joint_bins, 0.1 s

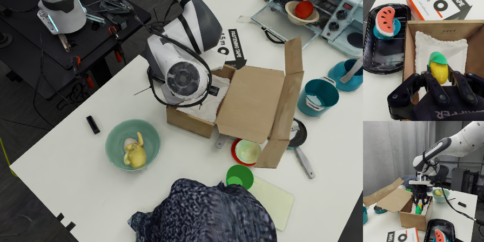R joints -2 47 -6 -79 35 105 51, 669 41 84, -19 52 -83, 96 29 -4, 36. Camera 925 -379 790, -28 35 -89, 78 63 0

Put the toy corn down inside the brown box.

128 128 128 128 128 128 128 0
